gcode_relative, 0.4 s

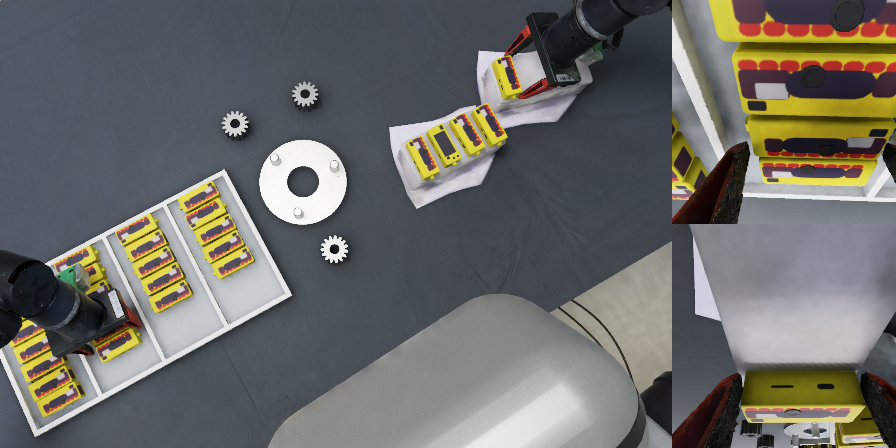R 384 -425 83, 12 39 -91, -95 31 1, 60. L 385 290 27, -31 2 -95, -6 -100 -1, 71. Camera 217 8 919, 15 -10 -98, -55 -84 0

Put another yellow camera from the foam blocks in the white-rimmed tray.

T1 G91 G1 X-0.6 Y-0.1 Z11.3 A-0.1 B0.1 C0.1 S47.4
T2 G91 G1 X1.0 Y0.6 Z7.9 A0.0 B0.0 C0.0 S72.5
